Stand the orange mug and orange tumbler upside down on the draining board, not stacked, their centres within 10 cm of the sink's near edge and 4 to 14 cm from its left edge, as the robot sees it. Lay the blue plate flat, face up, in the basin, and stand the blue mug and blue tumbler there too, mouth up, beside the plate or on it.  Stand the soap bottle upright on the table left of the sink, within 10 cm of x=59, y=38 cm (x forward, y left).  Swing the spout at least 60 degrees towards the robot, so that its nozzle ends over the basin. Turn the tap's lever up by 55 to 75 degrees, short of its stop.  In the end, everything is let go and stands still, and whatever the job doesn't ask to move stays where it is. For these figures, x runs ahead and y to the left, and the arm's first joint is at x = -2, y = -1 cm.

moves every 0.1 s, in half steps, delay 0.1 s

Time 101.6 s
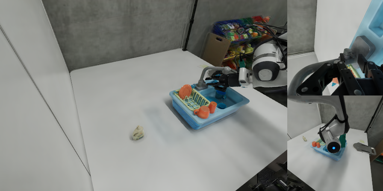C541 R597622425430546555537589472034e656501321

R486520514
R490522510
R494520508
R494518508
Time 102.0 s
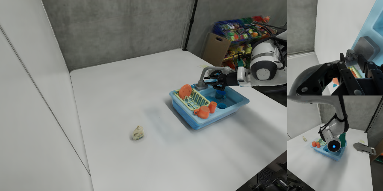C541 R596622426430546554537589472034e655502322

R495516507
R497512505
R498508504
hold
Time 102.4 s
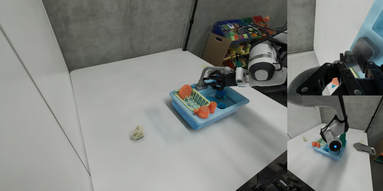C541 R595624427429547553537588471034e655504323

hold
R504496499
R503496497
R502496496
